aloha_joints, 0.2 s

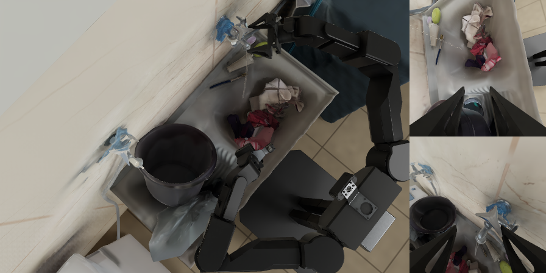R joints -107 38 77 -71 -97 2 52, 623 -163 669, 71 56 -42, 61 -79 -1, 81. L joints 89 -43 -85 112 70 -30 -57, 389 62 378, 22 -49 -84, -92 17 -34, 46. Camera 414 296 1615, 12 -13 -99, -75 -66 -1
[1.549, -0.749, -1.486, 1.956, 1.222, -0.529, -0.986, 0.46, -1.867, 0.660, 1.337, -1.239, -1.690, 0.030, 0.904, 0.81]

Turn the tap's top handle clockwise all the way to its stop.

[1.549, -0.749, -1.486, 1.956, 1.222, -0.529, -0.986, 0.46, -1.869, 0.676, 1.333, -1.302, -1.691, -0.014, 0.897, 0.82]
